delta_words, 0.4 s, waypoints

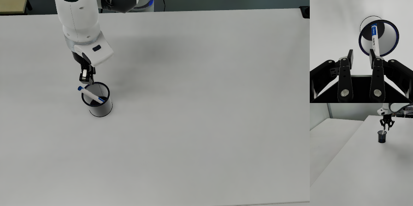R -190 711 431, -10 100 -2, -6 -2 -100, 36. Camera 852, 2 90 43, 100 -2 0

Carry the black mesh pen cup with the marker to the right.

R right 15 down 8 tipaway 1 cw 1 tipright 2 open 1
